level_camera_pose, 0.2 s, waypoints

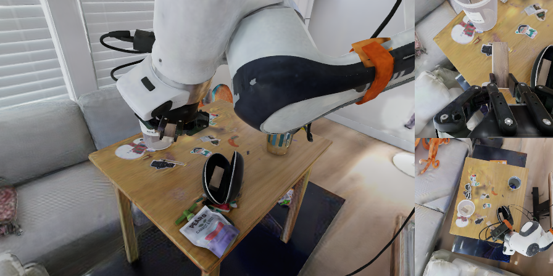R -78 265 431, -24 84 49, 97 23 8, 25. Camera 436, 0 53 85, 100 -1 0
R480566358476584549597523508025

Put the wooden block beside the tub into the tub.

R478551366474587541591536481013
